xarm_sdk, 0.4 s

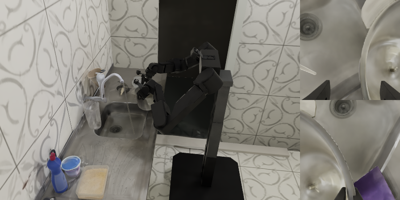R 455 -126 174, 43 40 -81, 50 -85 -16, 6. L 439 43 199, 45 -38 -81, -48 -87 15, 45. Camera 161 1562 1226, 11 -82 -56, -99 -14 0
right.set_servo_cartesian([454.7, -125.6, 174.1, -169.0, -34.7, 23.8])
right.set_gripper_position(49)
left.set_servo_cartesian([438.5, 43.5, 199.4, 169.8, -34.8, -23.1])
left.set_gripper_position(378)

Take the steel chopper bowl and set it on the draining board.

right.set_gripper_position(0)
left.set_servo_cartesian([445.7, 27.8, 184.3, 169.0, -35.0, -23.5])
left.set_gripper_position(383)
